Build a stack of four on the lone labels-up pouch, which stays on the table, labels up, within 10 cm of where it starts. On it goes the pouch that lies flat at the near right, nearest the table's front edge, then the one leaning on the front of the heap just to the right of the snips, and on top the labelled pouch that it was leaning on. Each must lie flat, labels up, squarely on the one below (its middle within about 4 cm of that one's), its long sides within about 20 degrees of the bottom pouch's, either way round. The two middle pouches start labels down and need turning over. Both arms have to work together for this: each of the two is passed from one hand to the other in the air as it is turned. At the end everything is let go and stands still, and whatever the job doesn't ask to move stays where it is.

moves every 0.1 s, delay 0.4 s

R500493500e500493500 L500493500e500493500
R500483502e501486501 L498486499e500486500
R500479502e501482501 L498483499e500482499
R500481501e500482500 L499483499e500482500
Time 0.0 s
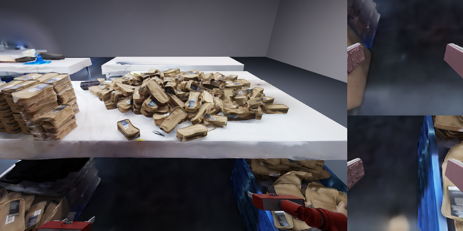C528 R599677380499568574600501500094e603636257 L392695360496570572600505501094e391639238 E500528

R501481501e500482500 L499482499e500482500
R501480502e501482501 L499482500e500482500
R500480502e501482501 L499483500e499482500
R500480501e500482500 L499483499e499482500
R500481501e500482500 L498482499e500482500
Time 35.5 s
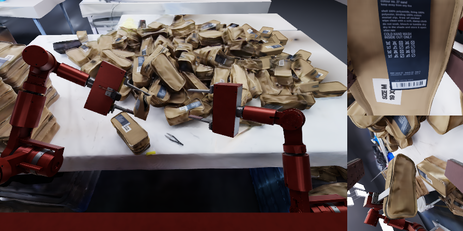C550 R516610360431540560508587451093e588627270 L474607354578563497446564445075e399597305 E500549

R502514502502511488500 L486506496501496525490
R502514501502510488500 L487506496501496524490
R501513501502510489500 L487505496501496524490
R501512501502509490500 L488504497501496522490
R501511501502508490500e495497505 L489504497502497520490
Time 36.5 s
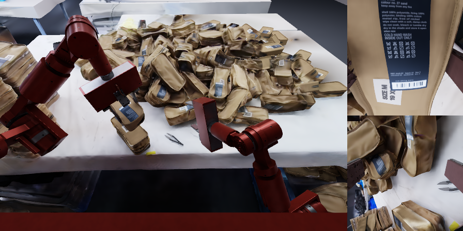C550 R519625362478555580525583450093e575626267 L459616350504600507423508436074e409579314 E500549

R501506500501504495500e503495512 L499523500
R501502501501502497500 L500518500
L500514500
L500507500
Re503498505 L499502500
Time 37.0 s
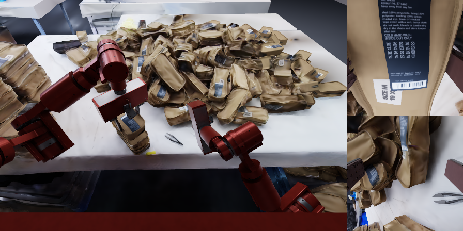C550 R519628362489555583529581449093e574625269 L459628350495600507424501435074e413582313 E500549

Re503498505
hold
hold
hold
R497509505505499501500 L500500500500500500520
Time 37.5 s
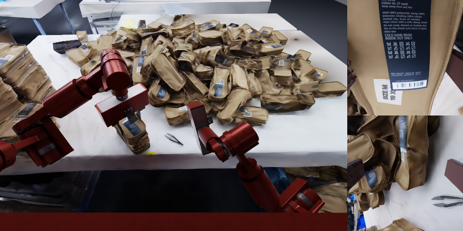C550 R520628362490555583529581449093e575625271 L459632349495600507424501435074e412584312 E500549

R495518509511498503500 L500500500500500500520
R495528512515498504500 L501489500500500500514
R494531514517497505500 L501479499
R492529520514497503500 L502469497
R491525527510498502500 L503463496
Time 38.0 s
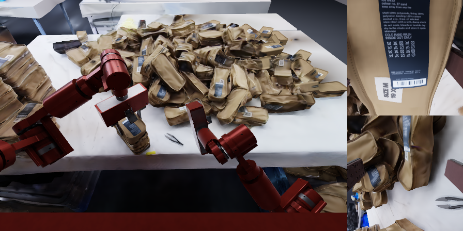C550 R518632365487545588527588460093e579627268 L458631349495600507424501435093e412583313 E500549

R491515529506499501500 L505464495
R492510529 L506468493
R492506525 L506472493
R493504522 L505476494
R496501512 L503487497
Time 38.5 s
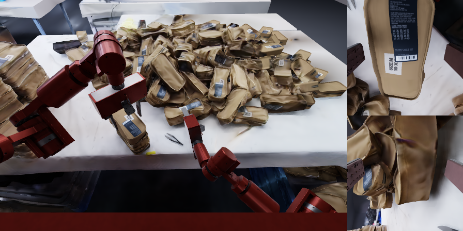C550 R514646378483527595523595477093e583629266 L459615348495600507424500435093e415576315 E500549

R499499503 L501496499
hold
hold
hold
R500499501500500500460 L502498501501504497500
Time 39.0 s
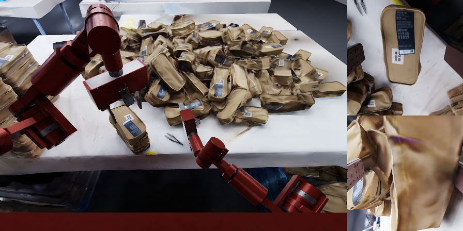C550 R512647385483527595523595478093e580626271 L461607346495600507424501435093e418571316 E500549

R500500500500500500460 L504496502501508495500
R501500500500500500460 L506494503502512493500
R500500500500500500460 L505494504503514492500
R500499500500500500460 L506493504503515491500
R500500500500500500460 L506492505502516490500
R502494491500500500460 L506492505502517490500
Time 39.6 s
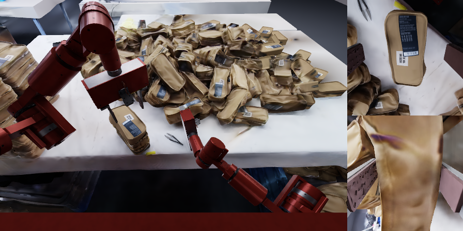C550 R512648385483527595523595478048e580626271 L463605347504599509416508447093e415571316 E500549

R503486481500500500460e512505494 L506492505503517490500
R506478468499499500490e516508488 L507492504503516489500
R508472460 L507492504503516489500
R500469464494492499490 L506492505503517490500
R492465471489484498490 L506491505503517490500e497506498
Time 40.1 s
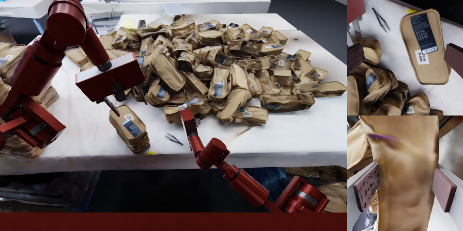C550 R512642379482526595523595478047e583627270 L467601349526596509407527476093e407573316 E500549

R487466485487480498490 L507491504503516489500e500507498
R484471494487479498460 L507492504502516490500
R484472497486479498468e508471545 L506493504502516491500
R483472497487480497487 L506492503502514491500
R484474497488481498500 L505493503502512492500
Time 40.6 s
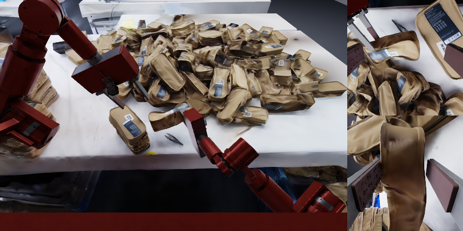C550 R509627364461542582533589470022e592624276 L470597351546589503411546508093e403575315 E500549

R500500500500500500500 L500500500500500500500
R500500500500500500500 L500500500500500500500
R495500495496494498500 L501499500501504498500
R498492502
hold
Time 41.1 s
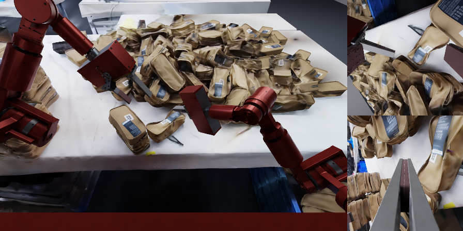C550 R504617365447553566542584466000e595613292 L472594353555584497419554522093e402576315 E500549

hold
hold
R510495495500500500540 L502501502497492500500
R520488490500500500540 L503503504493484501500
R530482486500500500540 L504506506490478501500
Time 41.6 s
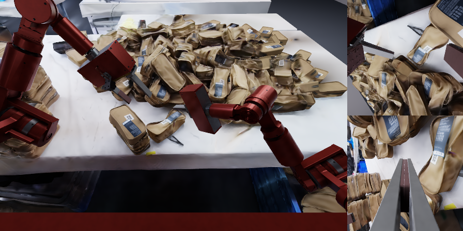C550 R503617363444556561546582466000e596613292 L473594352556583496420555526093e402576315 E500549

R535479483500500500540e517503495 L505507507489473501500
R536479483500501500540e515503494 L505508506488471501500
R533480483500500500527 L506508506488471501500
R529482486500500500510 L506508507488471501500
R526485488 L506508507488471501500
R521488490 L505508506488471501500
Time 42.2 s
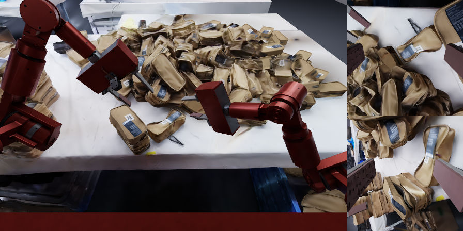C550 R518608355444556561546582466084e603613292 L474597356554584505418554478093e404579314 E500549

R517490492e503501498 L505507506487471501500
R509494496e497503497 L505507507487471501500
R502498499 L505508507488471501500
L506508506488471501500e508494502
L506508506487471501500e506490503
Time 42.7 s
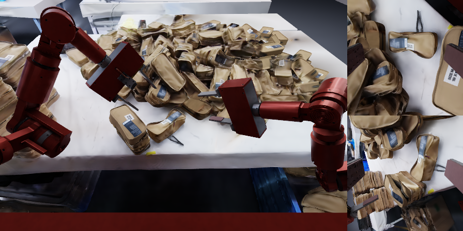C550 R531600349444556561545582465093e609612291 L477601360547587514450539423093e412582313 E500549

L505512507488471501500
L505517507488471502500
L506525506487471501500
Re495504497 L506531506487471501500e506501499
Re494504497 L505531505489474501500e501499500
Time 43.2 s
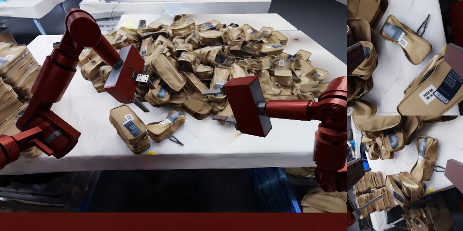C550 R531600349444556561545582465093e608612291 L480607363536592516500517401093e419580313 E500549

L504530505490476501500
L503527504491479501500
L504523503492482501500
L503518503494485500500e500494502
L503515503495488500500e496492504
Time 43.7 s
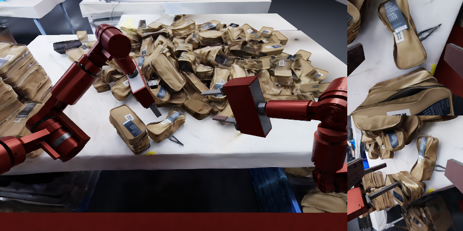C550 R531600349444556561545582466093e607613291 L482623366527596511549496413093e424580312 E500549

L500508502497494500500
hold
hold
hold
hold
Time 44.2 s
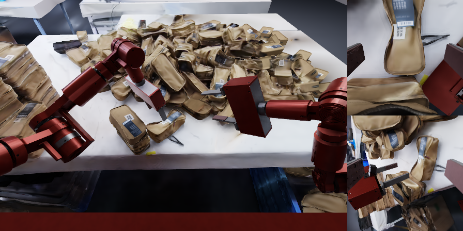C550 R531600349444556561545582465093e607613291 L484631367525596507566488426093e426580311 E500549

L500513497500499501500
L499527493500499502500
L500536493
L501539494499500501500e493513496
L503536497e494507499
L503532500
L504526500
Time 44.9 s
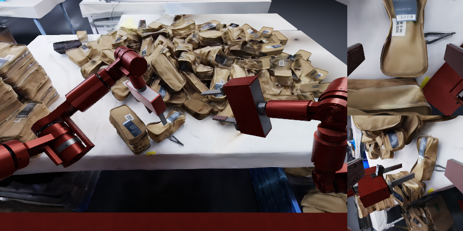C550 R531600349444556561545582465093e607613291 L484640365524597508566490426093e425583310 E500549

L504522500
L503511500
L501503500e497497502
Le496496503
hold
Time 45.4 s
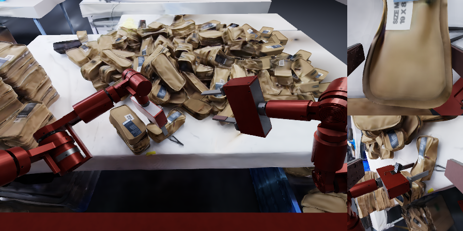C550 R531600349444556561545582465093e607613291 L485655365523597508567490426093e424588309 E500549

hold
hold
hold
hold
L500500500500500500460
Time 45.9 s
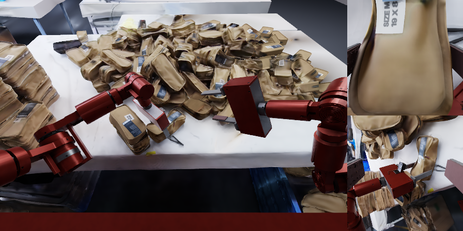C550 R531600349444556561545582465093e607613291 L487656364523597507566490425093e424588309 E500549

L500500500500500500460
L500500500500500500460
L500500500500500500460
L500500500500500500460
hold
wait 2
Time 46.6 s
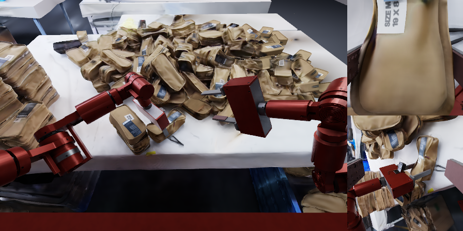C550 R531600349444556561545582465093e607613291 L487656364523597507566490425080e424587309 E500549

hold
L500488500
L501477500
L502462502
L502452502
L502447502
L502446502e500466511
L502450502e501466509
L501456502
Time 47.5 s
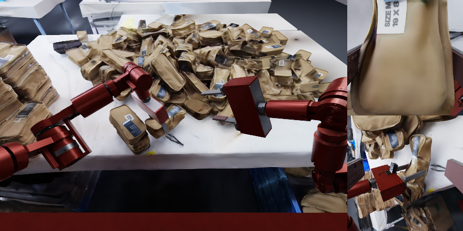C550 R531600349444556561545582465093e607613291 L486640365523597507567490426080e424579312 E500549

L501463502
L502468501
L501483501
L500495500
hold
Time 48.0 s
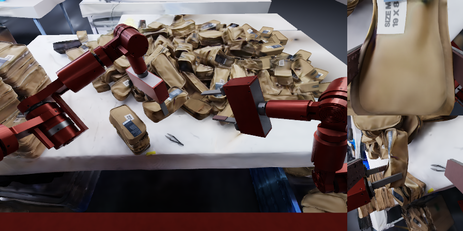C550 R531600349444556561545582465093e607613291 L487618366523597508567490426080e425567315 E500549

hold
hold
hold
L497499498500495501490
L494499497500490501490
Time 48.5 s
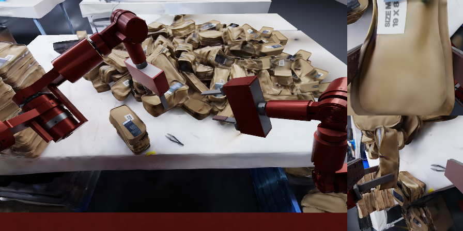C550 R531600349444556561545582465093e607613291 L487613366523597508568490427080e426564316 E500549

L490498495500486501490
L487498493499482502490
L486497492499479502490
L485497491499477502490
L484497490499477503490
L484497490499477503490
L484496491499476502490
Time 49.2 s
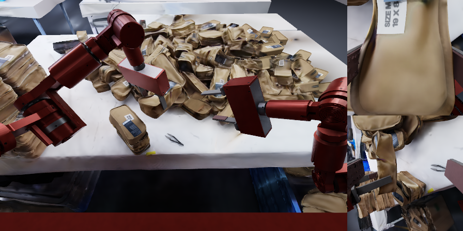C550 R531600349444556561545582465093e607613291 L482612362517598513588491453080e424568315 E500549

L484496491499476502490
L484496491499476502490e497501500
L484497490499476502490e497500501
L484497490499477503490
L485496491499477503490
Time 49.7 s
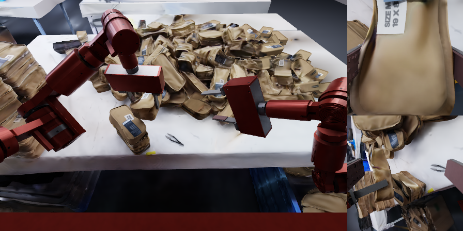C550 R531600349444556561545582465093e607613291 L473610357506599516600495497080e423571315 E500549

L486496491499479502490
L487497492499481501490
L488498493499482502490
L489499493499484502490
L491509494500487501490e492503501
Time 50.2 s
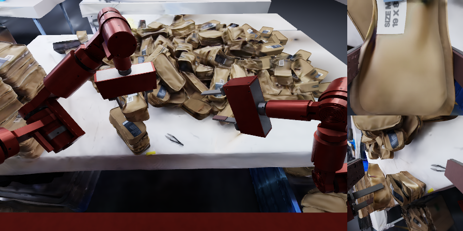C550 R531600349444556561545582465093e607613291 L464608353495599514592499540080e423572315 E500549

L492518495500488501490e488508501
L494522497499493501490
L497522498499496500490
L498517499
L499514499500498500490
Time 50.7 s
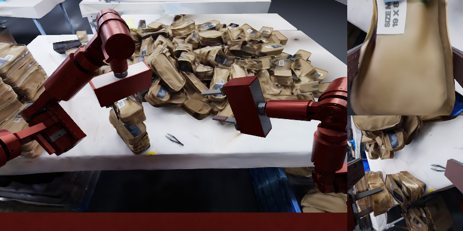C550 R531600349444556561545582465093e607613291 L460612349489599511578502562080e423575314 E500549

L500507500
Le496497502
Le496496502
hold
hold
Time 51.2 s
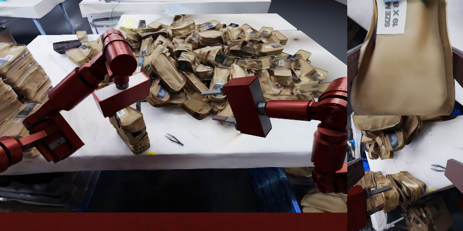C550 R531600349444556561545582465093e607613291 L460620348489599509576502565080e421580313 E500549

hold
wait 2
L500500500500500500514
L500500500500500500514
L500500500500500500510
hold
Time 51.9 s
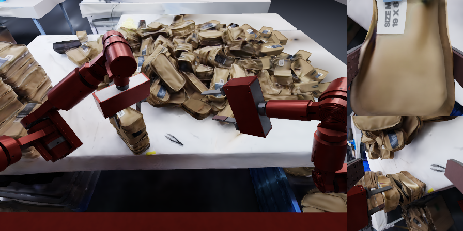C550 R531600349444556561545582465093e607613291 L460619349489599509576502565080e420579313 E500549

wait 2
L501490499
L502480498
L503470497
L504463497
L502463500
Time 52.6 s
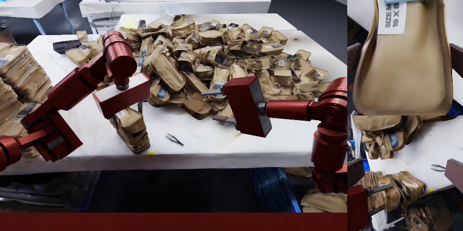C550 R531600349444556561545582465093e607613291 L459617349489599510576502565094e421576314 E500549

L500466502
L499471502e499471505
L499475502e497473504
L501486501
L500497500
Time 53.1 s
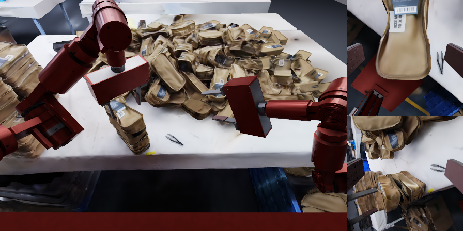C550 R531600349444556561545582465093e607613291 L460601348489599510575502566094e423567316 E500549

hold
hold
hold
hold
hold
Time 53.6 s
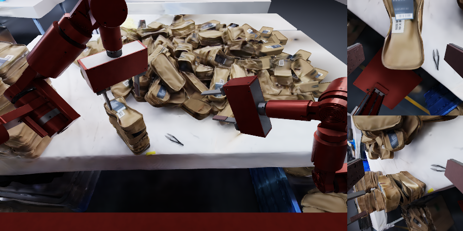C550 R531600349444556561545582465093e607613291 L461594349489599511576501565094e423560317 E500549

hold
hold
hold
hold
hold
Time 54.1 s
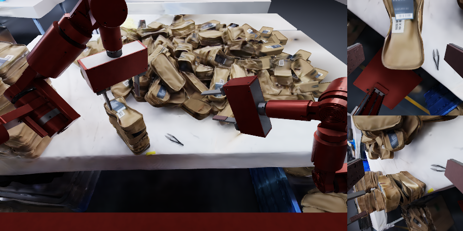C550 R531600349444556561545582465093e607613291 L461594349489599511576501565094e423560317 E500549

hold
hold
hold
hold
hold
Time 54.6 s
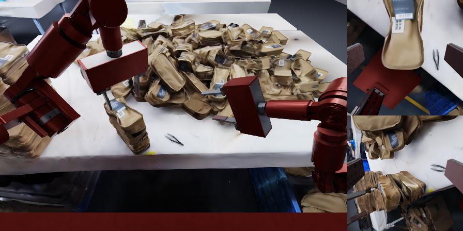C550 R531600349444556561545582465093e607613291 L461594349489599511576501565094e423560317 E500549

done
